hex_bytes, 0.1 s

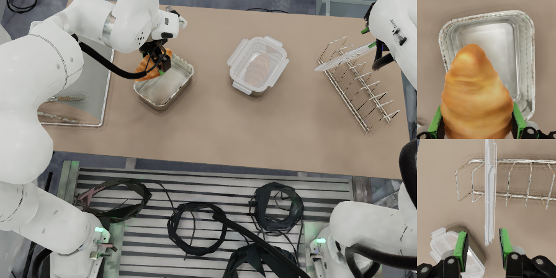R 462 870 656, -11 96 27, 45 29 -85, 34. L -154 994 643, 0 100 0, 70 -1 -71, 64. Camera 1114, 1 93 37, 100 -1 0

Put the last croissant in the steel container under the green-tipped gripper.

81B8097FE7E28088149588118218067F98067B3B0F
